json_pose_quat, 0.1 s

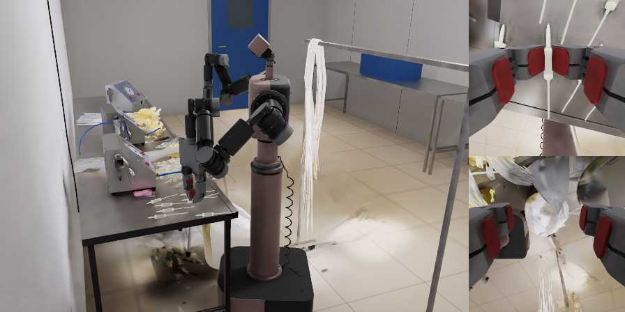R 346 -434 124, 4 -1 -100, -2 -100 1, 106. L 313 345 37, -1 -1 -100, 65 -76 0, 10. Base. Camera 59 1975 841, 5 -94 -34, -100 -5 0
{"right": {"position": [0.346, -0.434, 0.124], "rotation": [0.006, 1.000, -0.008, 0.018], "gripper": 0.106}, "left": {"position": [0.313, 0.345, 0.037], "rotation": [0.001, 0.939, 0.344, -0.006], "gripper": 0.010}, "base": [0.000, 0.000, 0.000]}

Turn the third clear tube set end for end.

{"left": {"position": [0.314, 0.345, 0.040], "rotation": [0.001, 0.939, 0.343, -0.006], "gripper": 0.009}}
